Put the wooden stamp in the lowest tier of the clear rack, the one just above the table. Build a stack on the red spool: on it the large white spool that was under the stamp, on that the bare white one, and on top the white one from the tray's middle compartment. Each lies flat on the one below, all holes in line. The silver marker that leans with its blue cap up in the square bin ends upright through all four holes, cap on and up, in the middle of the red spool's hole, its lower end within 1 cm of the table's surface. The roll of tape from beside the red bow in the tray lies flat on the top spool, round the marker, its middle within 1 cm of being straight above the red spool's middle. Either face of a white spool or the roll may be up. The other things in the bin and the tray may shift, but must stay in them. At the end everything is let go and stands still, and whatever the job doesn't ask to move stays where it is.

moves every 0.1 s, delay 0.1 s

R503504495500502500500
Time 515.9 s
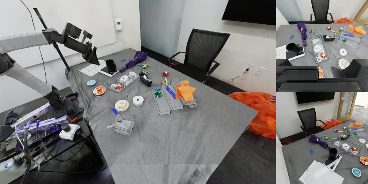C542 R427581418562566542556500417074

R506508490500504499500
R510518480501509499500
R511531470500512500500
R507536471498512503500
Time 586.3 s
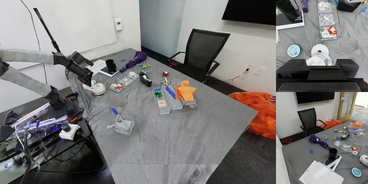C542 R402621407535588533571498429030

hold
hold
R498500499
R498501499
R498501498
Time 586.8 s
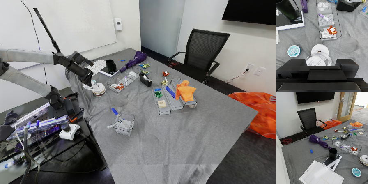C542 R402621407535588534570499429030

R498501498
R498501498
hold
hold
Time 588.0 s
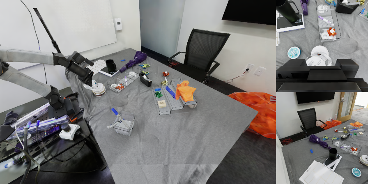C542 R405621408537586535569500428030

R526502515502501497500
R520499513
R521497513
R522496514502501497500
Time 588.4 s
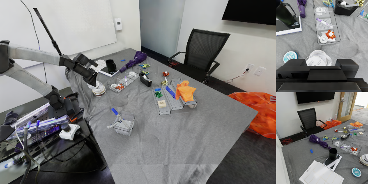C542 R410624411539585536568499427030

R519497512
R513500509500500500500
R510501507499500501500
R510501507
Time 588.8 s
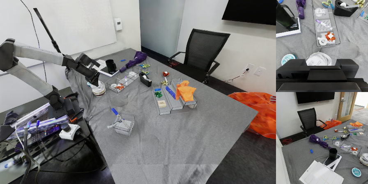C542 R413626413539585535568500426030

R509501506499500500500
R509501506499500501500
R508502505
R508500505499500500500
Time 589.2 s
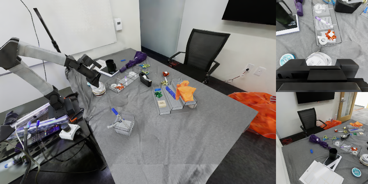C542 R413629413537587534568500426030

R508499505
R508498506
R508498506
R508498506
R508498506
R508498505
R508498506
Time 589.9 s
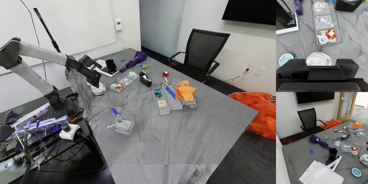C542 R413629413536587533568500426030

R506498504
R504498502
R502498501
R502498501
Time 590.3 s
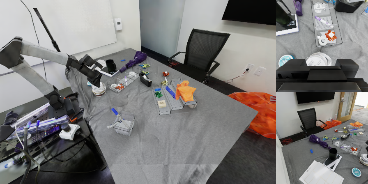C542 R414629414536587533568500426030

R502498501
hold
hold
hold
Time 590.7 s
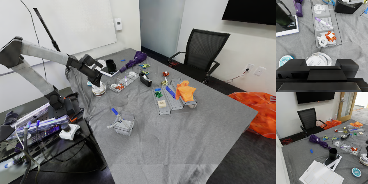C542 R415629414537587534568500426030

hold
R499500499500500501514
R500499499500500501507
hold
R498500500499500501495
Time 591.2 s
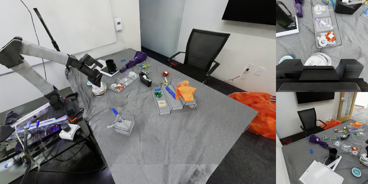C542 R415628414537586534568500426038

R499498499500500500500
R500495500501500499500
R502486502504500495500
R504477503506500493500
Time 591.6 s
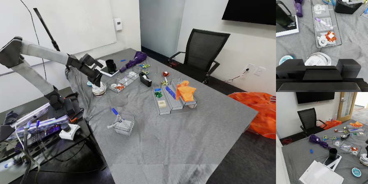C542 R415628414537587534568500426037

R505467504508500489500
R505464504509500488500
R505464504508499489500
R506467505507499491500
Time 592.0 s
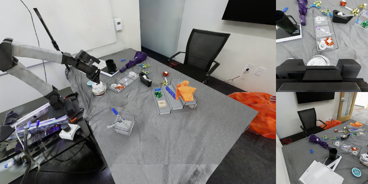C542 R417620416545580540568499426037

R511477511503496496500
R516486515499494499500
R518501521495491504495
R516514523492489509495
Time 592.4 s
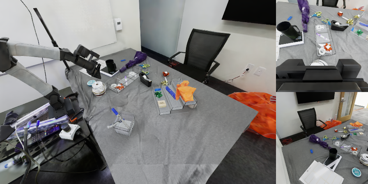C542 R422612419547577542569497428035

R515521520491489510493
R515519517493490509500
R511514513495492506500
R509511509497493504500
